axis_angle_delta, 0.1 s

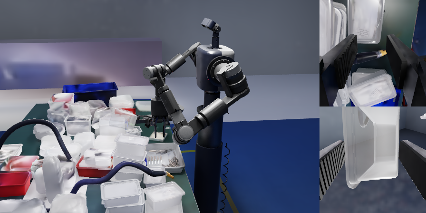R 501 91 262, 83 53 19, -54 84 6, 59. L 375 381 298, 1 1 -100, -100 1 -1, 34. Camera 523 1775 962, -10 -93 -34, -99 11 0

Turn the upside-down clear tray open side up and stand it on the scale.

right position: -2.8 -1.1 -0.1; rotation: -0.70 -0.70 0.15 23.6; gripper: 5.1
left position: 0.0 0.0 0.0; rotation: 0.04 0.98 0.18 0.1; gripper: 3.3
